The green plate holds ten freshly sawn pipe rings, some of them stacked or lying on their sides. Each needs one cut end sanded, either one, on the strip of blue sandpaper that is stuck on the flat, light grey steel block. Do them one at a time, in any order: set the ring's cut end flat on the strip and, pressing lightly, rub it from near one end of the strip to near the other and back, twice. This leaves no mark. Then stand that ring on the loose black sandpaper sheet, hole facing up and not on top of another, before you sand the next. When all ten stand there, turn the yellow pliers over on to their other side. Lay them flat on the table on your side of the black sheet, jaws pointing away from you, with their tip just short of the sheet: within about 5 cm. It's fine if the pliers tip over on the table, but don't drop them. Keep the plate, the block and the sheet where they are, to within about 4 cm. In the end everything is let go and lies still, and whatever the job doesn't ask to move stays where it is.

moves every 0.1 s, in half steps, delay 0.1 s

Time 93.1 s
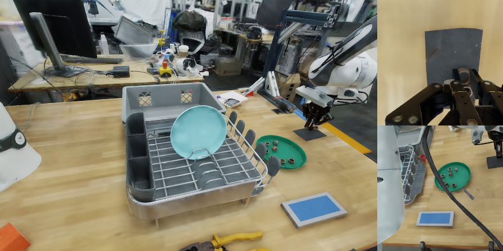C535 R640617417500600498467502594018e629482322

R502518516
R503514518
R503514518
R502514516
R499512513
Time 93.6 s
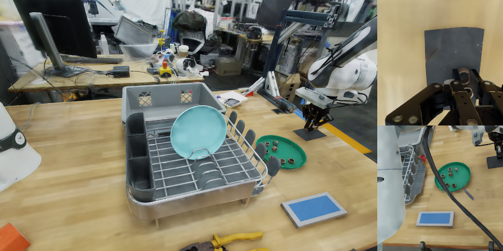C535 R641618417501600499467501594018e629483322

R499506511
R498502509
R499498504
hold
hold
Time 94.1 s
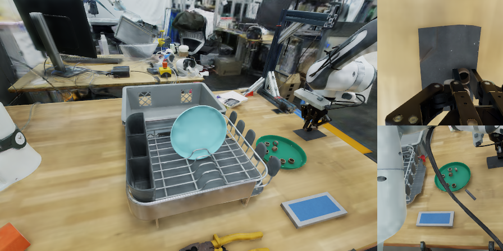C535 R641619419501600500466500594018e629485323

hold
R499498496
R497498497
R499498496
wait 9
R499498498500498500517
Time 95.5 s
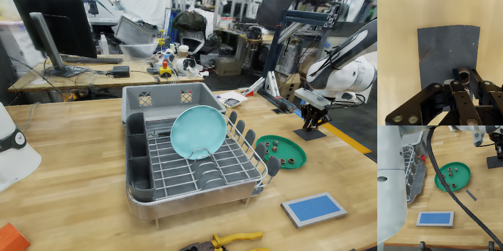C535 R641619419500600500467500594018e630485323

R499500498500498500517
R501490496500500500517
R500480494500500500509
R497450490499498502500
R495424489
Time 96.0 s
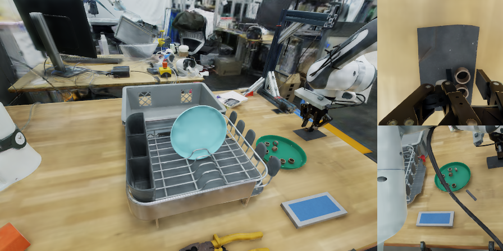C535 R641618419500600500466500594035e630484323

R472422473491490507500
R448430456488484510500
R430444445487480512500
R445468453490486509500
R442482450490486509500
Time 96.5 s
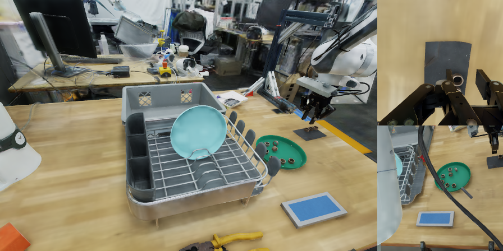C535 R632606415493600495459502591035e630476318

R437490447489484511500
R426492442487482514500
R441492454491486511500
R438492455491486513500
R435494452492486515500
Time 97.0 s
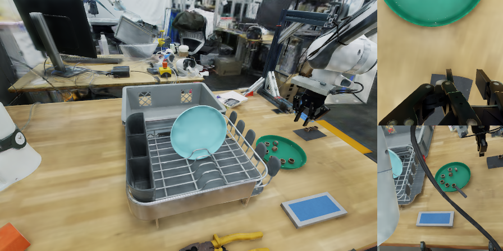C535 R621605408489599489450504586035e629473316

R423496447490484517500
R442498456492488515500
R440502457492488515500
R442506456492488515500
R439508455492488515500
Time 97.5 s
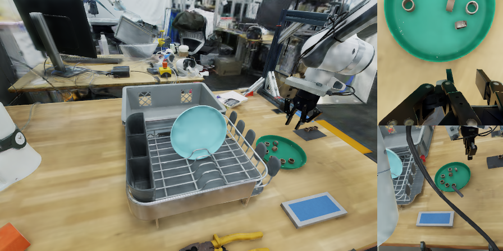C535 R609605401482597482441504581035e628472315

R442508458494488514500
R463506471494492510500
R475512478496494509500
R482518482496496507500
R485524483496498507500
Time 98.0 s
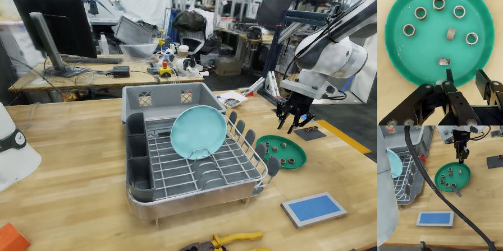C535 R600607395477595478435502576035e628472315

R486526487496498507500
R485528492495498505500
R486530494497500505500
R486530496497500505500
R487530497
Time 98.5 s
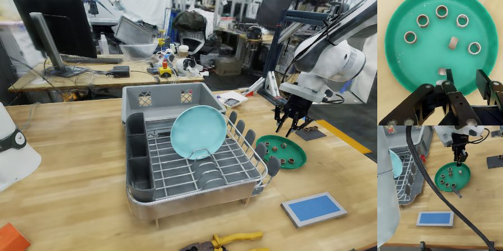C535 R597609392474594476432501574035e628472316

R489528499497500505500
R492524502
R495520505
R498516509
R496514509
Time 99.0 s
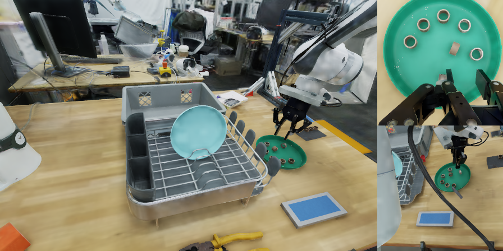C535 R596611391473593474431500573035e628474317

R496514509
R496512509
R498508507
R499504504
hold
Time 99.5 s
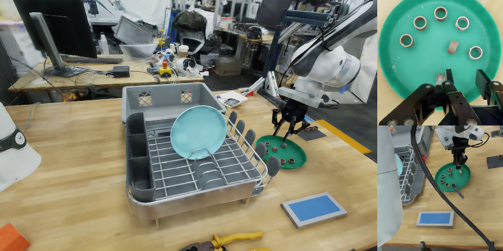C535 R596613392472592474432500574035e628475318

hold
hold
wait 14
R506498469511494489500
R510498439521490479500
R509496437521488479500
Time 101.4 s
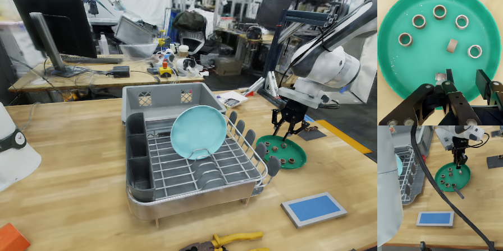C535 R596613392473593476432499573035e628474317

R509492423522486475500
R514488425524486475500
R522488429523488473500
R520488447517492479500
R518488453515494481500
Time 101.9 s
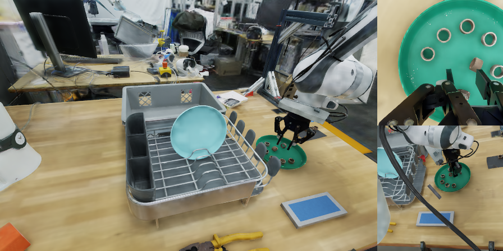C535 R596614380486598487426499568035e623466309

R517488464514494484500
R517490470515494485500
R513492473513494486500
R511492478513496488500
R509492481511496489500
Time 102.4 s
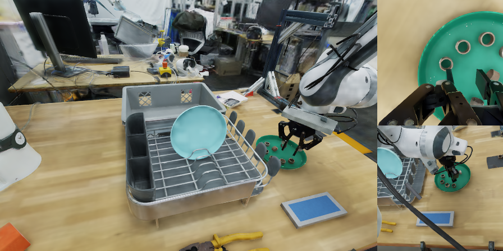C535 R598614373493600493424499565035e621461303

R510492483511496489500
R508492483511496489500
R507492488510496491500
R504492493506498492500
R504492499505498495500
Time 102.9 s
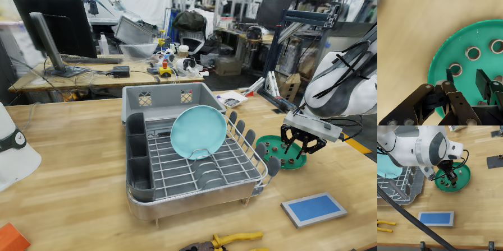C535 R599614368498600498422500563035e618459300

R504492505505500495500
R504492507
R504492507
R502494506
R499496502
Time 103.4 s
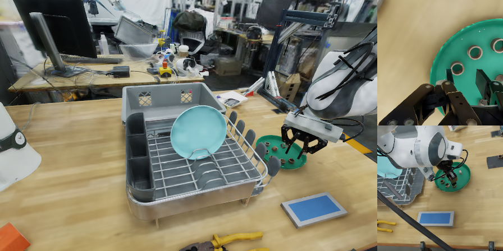C535 R599613369500600499422500563035e618458299

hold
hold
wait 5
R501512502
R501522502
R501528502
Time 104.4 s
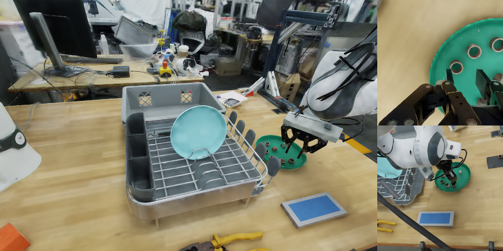C535 R599612369501600500422500563035e617458299

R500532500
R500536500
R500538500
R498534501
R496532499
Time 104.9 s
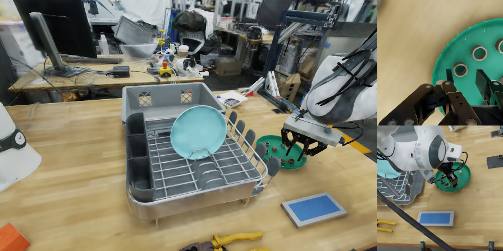C535 R600615368501600501422501563035e616459300

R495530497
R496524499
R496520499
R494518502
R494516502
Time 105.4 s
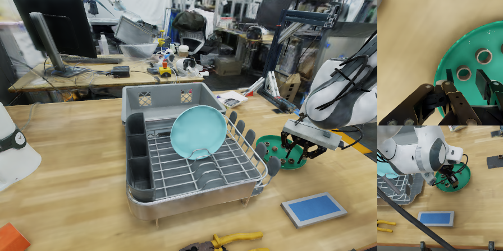C535 R600617368502600501422501563035e616461301

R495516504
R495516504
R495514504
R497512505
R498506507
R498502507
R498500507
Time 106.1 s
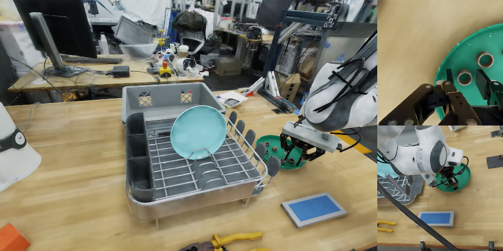C535 R600619367501600500423501563035e616462302

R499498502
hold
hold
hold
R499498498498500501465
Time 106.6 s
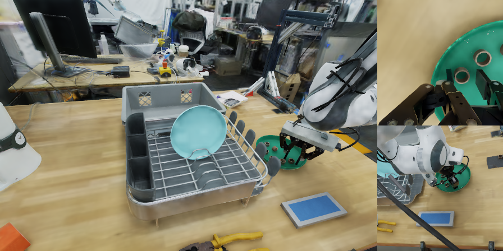C535 R600619368500600500422500563035e616462303

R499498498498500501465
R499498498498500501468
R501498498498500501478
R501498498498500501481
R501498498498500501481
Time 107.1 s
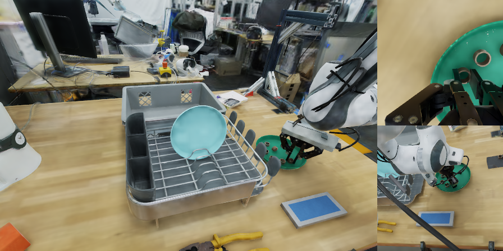C535 R600619368500600500422500563019e616462303

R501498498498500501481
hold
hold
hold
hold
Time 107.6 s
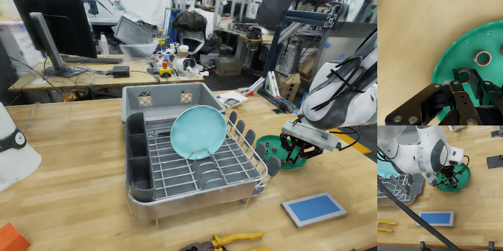C535 R600619368500600500422500563019e617462303

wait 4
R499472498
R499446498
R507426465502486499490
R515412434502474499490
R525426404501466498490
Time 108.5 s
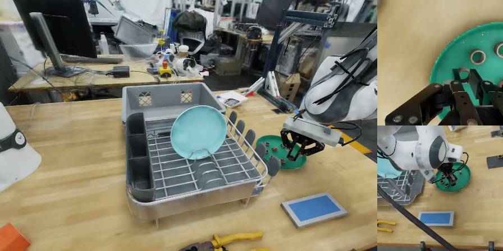C535 R599614367499600499421500561019e618459300

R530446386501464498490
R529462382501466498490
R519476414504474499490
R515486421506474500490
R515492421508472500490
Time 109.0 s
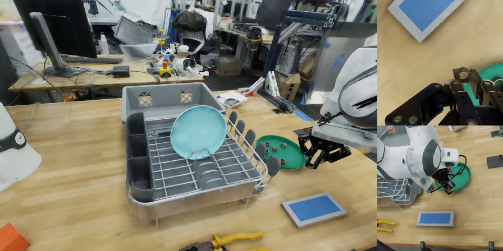C535 R604607349500600496410502544019e624449288

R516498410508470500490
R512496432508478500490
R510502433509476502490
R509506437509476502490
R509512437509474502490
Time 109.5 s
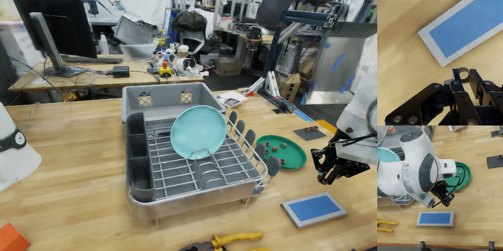C535 R606608336501600496405502531019e626447283

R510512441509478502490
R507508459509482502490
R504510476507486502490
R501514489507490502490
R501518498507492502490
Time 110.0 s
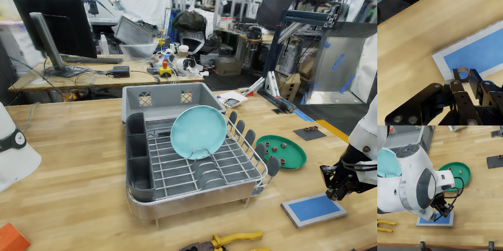C535 R608611327501600496402502520019e626446283

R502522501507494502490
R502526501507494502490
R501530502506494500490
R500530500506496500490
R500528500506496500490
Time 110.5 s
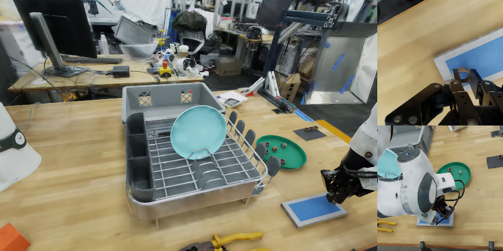C535 R608614325500600497401501517019e625448285

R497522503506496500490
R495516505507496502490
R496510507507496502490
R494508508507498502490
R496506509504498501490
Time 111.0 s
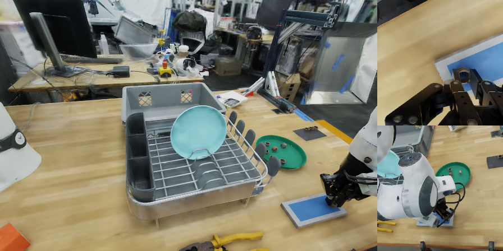C535 R609616325501600497401501516019e624449288

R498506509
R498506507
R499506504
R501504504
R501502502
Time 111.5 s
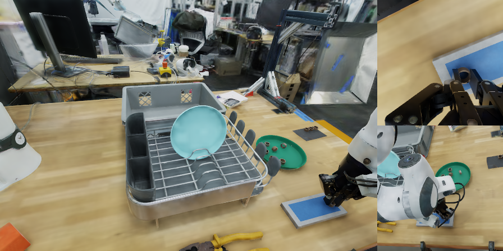C535 R608617325500600499401500514019e623450289

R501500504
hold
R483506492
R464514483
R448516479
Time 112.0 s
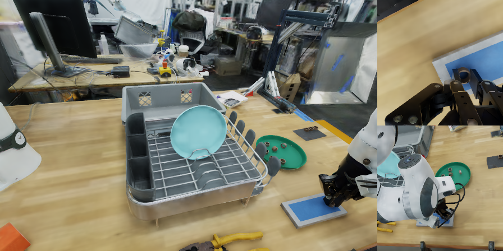C535 R608617325500600499401500515019e623450289

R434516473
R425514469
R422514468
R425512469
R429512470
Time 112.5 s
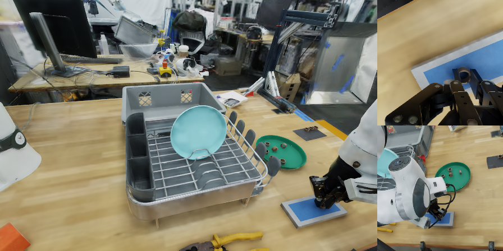C535 R599617323499600501401499515019e619450287

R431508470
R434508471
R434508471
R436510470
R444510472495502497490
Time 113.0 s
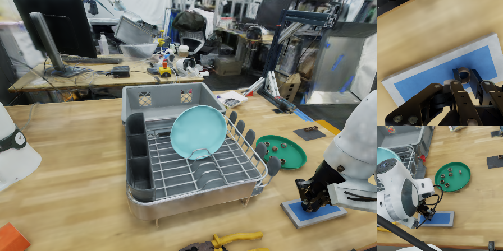C535 R588617321499600502401498515019e614451285

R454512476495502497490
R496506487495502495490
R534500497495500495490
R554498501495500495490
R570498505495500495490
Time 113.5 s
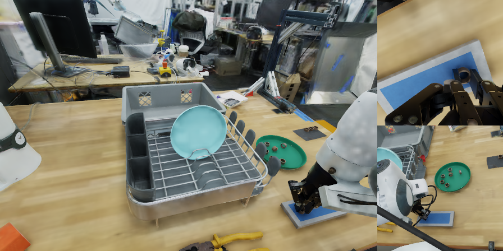C535 R584617320498600502401498515019e612451284

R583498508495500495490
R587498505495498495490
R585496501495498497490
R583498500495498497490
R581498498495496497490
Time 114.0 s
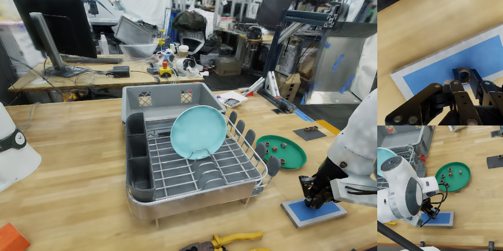C535 R594617324499600502401499517019e616451286

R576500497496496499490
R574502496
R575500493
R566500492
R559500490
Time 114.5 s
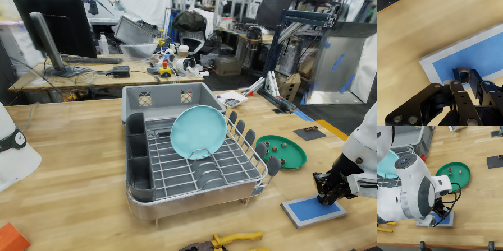C535 R605617327499600501401499517019e622450289

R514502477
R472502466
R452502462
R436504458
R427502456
